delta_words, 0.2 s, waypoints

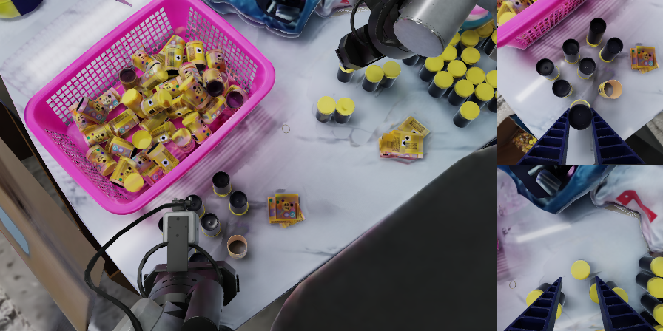R 177 815 480, -23 91 34, 87 4 50, 46. L -72 824 134, 2 86 52, 100 -5 4, 28. Camera 899, 0 94 33, 100 0 0

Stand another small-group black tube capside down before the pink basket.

R down 12 tipaway 2 ccw 3 tipright 2 open 1 L down 5 away 1 tipnear 1 cw 1 tipleft 3 close 10
